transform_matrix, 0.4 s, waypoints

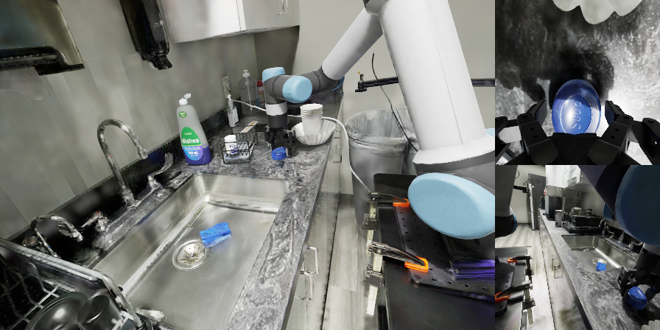R 516 -302 173, 0 0 -100, -89 46 0, 70. Camera 284 524 574, 37 -81 -46, -93 -35 -15
matrix: -0.457 -0.890 -0.003 0.516 -0.890 0.457 0.001 -0.302 0.000 0.004 -1.000 0.173; gripper: 0.070

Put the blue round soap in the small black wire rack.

matrix: -0.455 -0.890 -0.003 0.517 -0.890 0.455 0.001 -0.302 0.001 0.004 -1.000 0.172; gripper: 0.030
